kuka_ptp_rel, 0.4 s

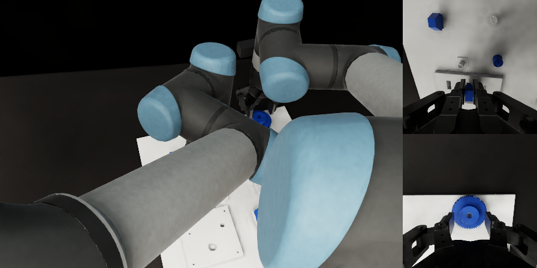R joints -184 -52 84 -121 -90 -18, 701 -162 54, 0 0 -100, 24 -97 0, 45. L joints -218 -58 93 -109 -96 -52, 525 -16 44, -28 8 -96, 24 -96 -15, 12. Camera 153 -10 755, 57 -1 -82, -2 -100 0

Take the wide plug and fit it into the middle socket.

R: GRIP(45.1)
L: PTP_REL {A1 0.19, A2 -0.88, A3 1.62, A4 -2.55, A5 -0.37, A6 0.25}
L: GRIP(0.1)
